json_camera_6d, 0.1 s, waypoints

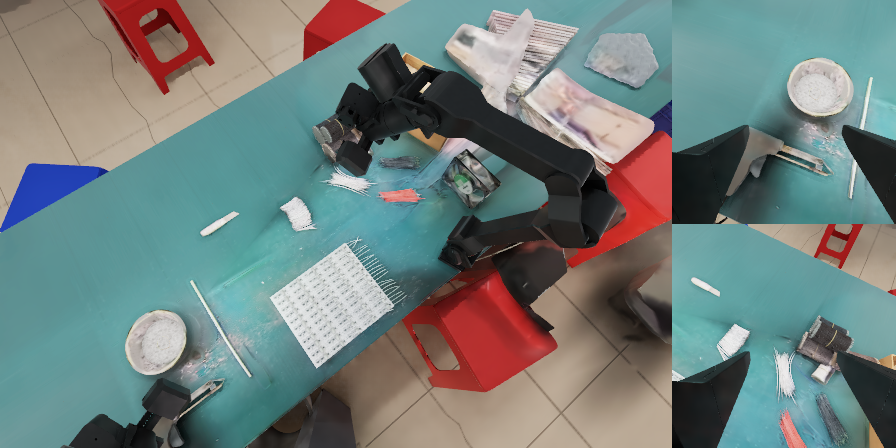R 26 -184 644, -53 -4 85, 41 -89 22, 81. L -344 337 545, -49 -5 87, 54 -80 26, 86. Camera 785, -1 -32 -95
{"right": {"position": [0.026, -0.184, 0.644], "rotation": [-0.743, -0.462, -0.484, 0.409, -0.886, 0.217], "gripper": 0.081}, "left": {"position": [-0.344, 0.337, 0.545], "rotation": [-0.683, -0.602, -0.414, 0.545, -0.797, 0.260], "gripper": 0.086}}

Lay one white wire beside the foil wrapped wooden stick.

{"right": {"position": [0.049, -0.153, 0.752], "rotation": [-0.962, -0.166, -0.218, 0.111, -0.963, 0.247], "gripper": 0.069}, "left": {"position": [-0.344, 0.337, 0.545], "rotation": [-0.682, -0.606, -0.409, 0.553, -0.794, 0.252], "gripper": 0.086}}
